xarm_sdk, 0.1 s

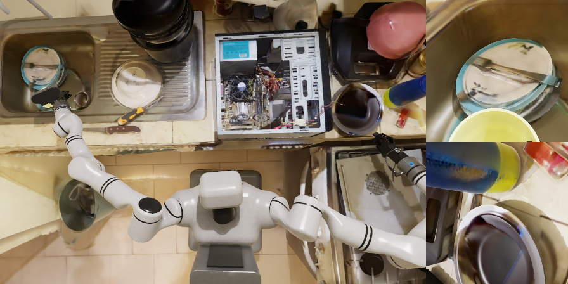R 226 -565 79, 66 22 -72, -68 -23 -70, 22. L 471 724 -45, 55 51 -66, 48 -84 -25, 3. Camera 151 -2 1083, 8 4 -100, -2 -100 -4
right.set_servo_cartesian([226.1, -564.7, 78.6, -135.9, 0.0, -71.4])
right.set_gripper_position(298)
left.set_servo_cartesian([471.2, 724.0, -44.5, -159.0, -45.1, 14.5])
left.set_gripper_position(48)

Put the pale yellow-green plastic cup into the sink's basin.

right.set_servo_cartesian([225.1, -565.1, 78.4, -135.9, -0.1, -71.4])
right.set_gripper_position(317)
left.set_servo_cartesian([471.5, 725.0, -50.3, -159.3, -45.5, 15.0])
left.set_gripper_position(0)
